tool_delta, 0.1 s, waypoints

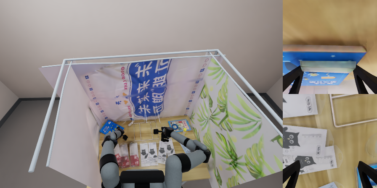R 181 1210 554, -8 99 6, 10 -5 99, 89. L -301 1289 615, -42 89 19, -42 -1 -91, 75. Camera 1316, -2 74 68, 100 3 0

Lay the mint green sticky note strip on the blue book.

R507486496505496472501 L500501501501500500494
